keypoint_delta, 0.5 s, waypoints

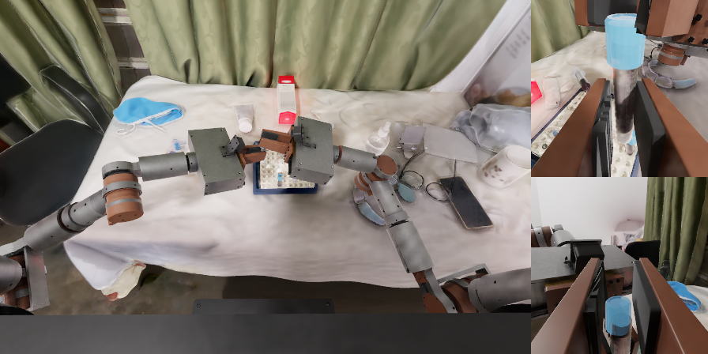R 5 422 363, -97 -21 10, 11 1 99, 15. L -13 466 359, 89 26 36, 38 0 -93, 12. Base. Head 0 58. Camera 646, 1 85 53, 100 -1 0

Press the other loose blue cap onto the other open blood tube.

R500514501501500514498500484 L499497501496500511505500490 B500500500 E500499
